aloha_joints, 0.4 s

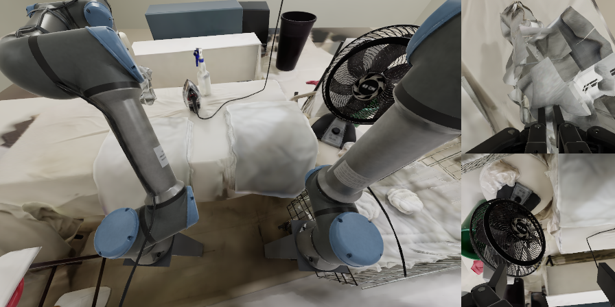R joints 1 -93 28 -23 -62 88, 261 -538 721, 47 3 -88, -3 100 2, 87. L joints -63 -130 -49 -81 101 -45, 757 597 266, 7 24 -97, 95 -30 -1, 9. Camera -49 3 660, 57 3 -82, 3 -100 -1
[-1.098, -2.262, -0.862, -1.412, 1.759, -0.793, 0.10, 0.017, -1.623, 0.481, -0.407, -1.080, 1.542, 1.00]

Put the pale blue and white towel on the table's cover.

[-1.106, -2.286, -0.833, -1.417, 1.774, -0.854, 0.00, 0.017, -1.623, 0.481, -0.407, -1.080, 1.542, 1.00]
